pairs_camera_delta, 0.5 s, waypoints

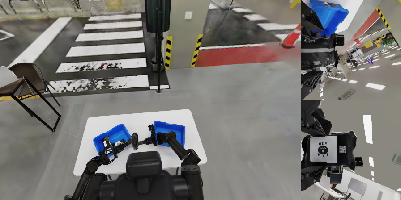R -116 335 1010, -82 3 -57, -52 38 76, 68. L -118 295 1032, 81 -42 41, 30 -31 -90, 89. Camera 1268, -2 -66 -75

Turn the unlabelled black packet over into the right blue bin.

R: position x=+51 y=+0 z=+34 rotation rx=+5.6 ry=+4.1 rz=-6.4 grip=-41 | L: position x=-46 y=+27 z=-12 rotation rx=+2.5 ry=-8.6 rz=+2.3 grip=-41
